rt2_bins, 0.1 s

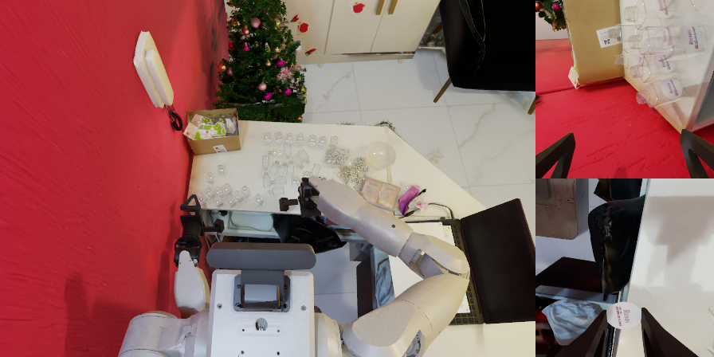R 458 -134 34, -6 -1 -100, 99 12 -6, 29. L 444 260 100, 92 4 -39, -39 -1 -92, 90. Camera 20 -21 1372, 39 3 -92, 4 -100 -1

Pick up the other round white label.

0 135 138 138 128 128 129 185 128 128 128 128 128 128 2
